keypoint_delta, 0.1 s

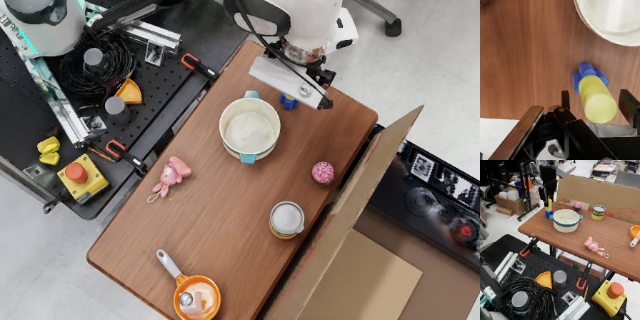R 112 957 474, 0 100 0, -88 0 48, 55. Camera 1041, 0 95 31, 100 0 0

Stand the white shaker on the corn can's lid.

R499496500495501503502500499
